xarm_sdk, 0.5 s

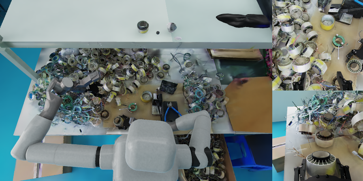R 250 155 27, 28 93 -24, 96 -28 1, 67. L 397 252 243, 23 -61 -76, -94 -35 -1, 70. Camera -26 52 1165, 42 -2 -91, 0 -100 2
right.set_servo_cartesian([249.6, 155.0, 27.4, 176.7, -75.8, 76.9])
right.set_gripper_position(807)
left.set_servo_cartesian([397.1, 251.6, 243.3, -179.5, -40.6, -70.0])
left.set_gripper_position(847)

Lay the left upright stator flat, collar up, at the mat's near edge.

right.set_servo_cartesian([247.6, 149.7, 17.1, 177.4, -74.6, 76.2])
right.set_gripper_position(850)
left.set_gripper_position(850)
